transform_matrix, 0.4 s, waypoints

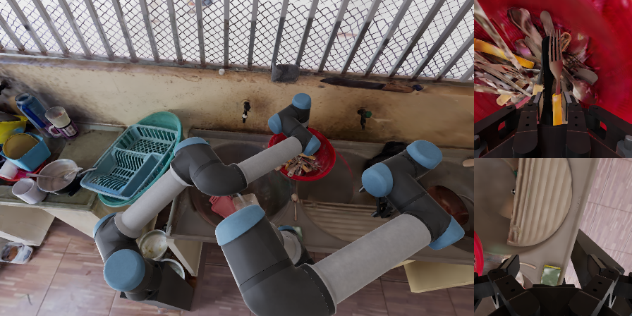R 267 -494 294, -2 3 -100, -97 -23 2, 85. L 653 -318 104, 1 -17 -99, 100 7 0, 26. Camera -118 -49 1072, 56 2 -83, 8 -100 2
right matrix: 0.228 -0.973 -0.024 0.267 -0.973 -0.229 0.033 -0.494 -0.038 0.016 -0.999 0.294; gripper: 0.085
left matrix: -0.066 0.998 0.010 0.653 0.983 0.066 -0.170 -0.318 -0.171 -0.001 -0.985 0.104; gripper: 0.026

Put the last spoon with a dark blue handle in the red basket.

right matrix: 0.228 -0.973 -0.024 0.267 -0.973 -0.229 0.034 -0.494 -0.039 0.016 -0.999 0.294
left matrix: 0.138 0.943 0.302 0.577 0.987 -0.105 -0.125 -0.221 -0.086 0.316 -0.945 0.200
